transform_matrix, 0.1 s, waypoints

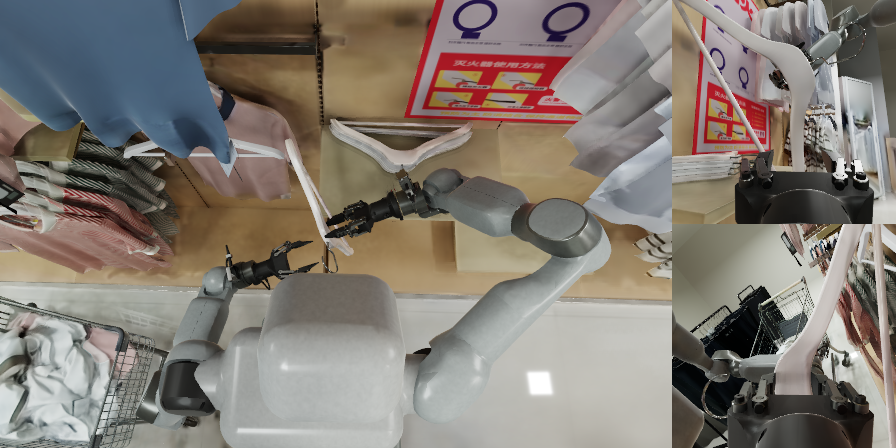R 363 -7 235, -28 92 -28, 84 9 -54, 46. L 345 38 90, 28 -93 26, -96 -29 -3, 65. Camera -9 -47 1312, 34 2 -94, 2 -100 -1
right matrix: 0.472 0.836 -0.279 0.363 0.384 0.089 0.919 -0.007 0.794 -0.541 -0.279 0.235; gripper: 0.046
left matrix: -0.102 -0.955 0.278 0.345 0.238 -0.294 -0.926 0.038 0.966 -0.028 0.257 0.090; gripper: 0.065

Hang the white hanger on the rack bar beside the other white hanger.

right matrix: 0.466 0.839 -0.280 0.364 0.371 0.102 0.923 -0.002 0.803 -0.534 -0.264 0.236; gripper: 0.001
left matrix: -0.101 -0.954 0.283 0.345 0.240 -0.299 -0.923 0.038 0.965 -0.025 0.259 0.089
